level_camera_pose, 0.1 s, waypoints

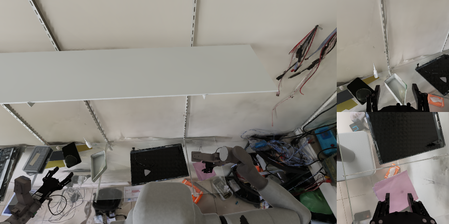R 202 976 388, -30 94 16, 11 -13 98, 39. L -466 792 286, 31 28 91, 95 0 -32, 70. Camera 1047, 0 78 62, 100 0 0
R550744347470594516511487598039 L384698322531528591595500468070

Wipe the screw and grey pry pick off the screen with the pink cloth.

R554746342475597505490493599038
